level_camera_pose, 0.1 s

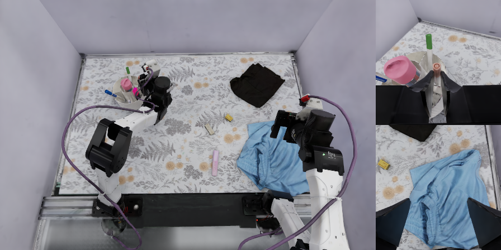R 356 708 262, 11 69 72, 99 1 -16, 93. L -214 761 513, -61 11 78, 78 23 58, 12. Camera 896, -1 93 37, 100 1 0
R589677316511569572599501484093 L447690378439511578578523558012

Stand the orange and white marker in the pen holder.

L447690378439511579579523557033
